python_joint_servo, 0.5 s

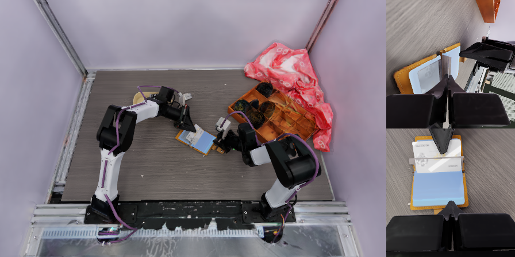R joints 18 95 24 41 -34 -18, 307 -114 22, 50 75 -43, 83 -56 0, 0. L joints -24 132 90 -20 57 -20, 360 -20 38, -11 -87 -48, -27 -44 86, 1. Camera -158 -29 966, 49 1 -87, -1 -100 -2
right.servo_j([0.319, 1.666, 0.416, 0.712, -0.588, -0.320])
right.gripper.move(0.000)
left.servo_j([-0.425, 2.310, 1.568, -0.349, 0.992, -0.343])
left.gripper.move(0.001)

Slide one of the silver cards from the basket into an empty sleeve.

right.servo_j([0.320, 1.662, 0.428, 0.675, -0.574, -0.321])
left.servo_j([-0.422, 2.303, 1.550, -0.346, 0.988, -0.338])
left.gripper.move(0.000)
